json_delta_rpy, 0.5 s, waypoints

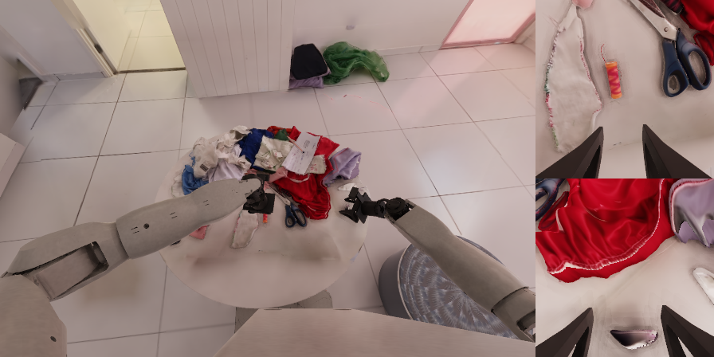R 485 -246 34, 35 59 -72, 85 -52 -1, 59. L 440 89 133, 6 -14 -99, -16 -98 13, 35. Base. Head 0 62. Camera 162 60 893, 47 2 -88, 0 -100 -2

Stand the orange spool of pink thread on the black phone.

{"right": {"position": {"x": -14.2, "y": -0.4, "z": 24.4}, "rotation": {"roll": -7.3, "pitch": 4.2, "yaw": 7.2}, "grip": 0.21}, "left": {"position": {"x": 24.4, "y": 5.2, "z": -81.5}, "rotation": {"roll": 9.9, "pitch": 9.7, "yaw": 7.5}, "grip": 0.39}}
